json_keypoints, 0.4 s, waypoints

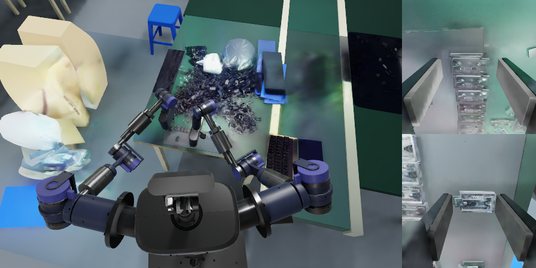R 459 -29 24, 2 6 -100, -96 30 0, 38. L 572 112 25, -3 -5 -100, 95 -30 -1, 48. Camera -179 -49 1296, 47 -1 -88, -6 -100 -2
{"right": {"points": [457.0, -37.2, 144.1, 487.1, -38.0, 24.3, 431.4, -20.8, 24.4]}, "left": {"points": [574.7, 117.8, 144.9, 604.1, 101.2, 24.8, 538.9, 122.1, 25.5]}}

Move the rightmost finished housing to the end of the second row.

{"right": {"points": [454.9, -37.7, 135.5, 492.6, -40.8, 15.8, 422.5, -19.4, 15.7]}, "left": {"points": [573.8, 117.0, 136.7, 600.7, 101.4, 16.6, 540.8, 120.6, 17.1]}}
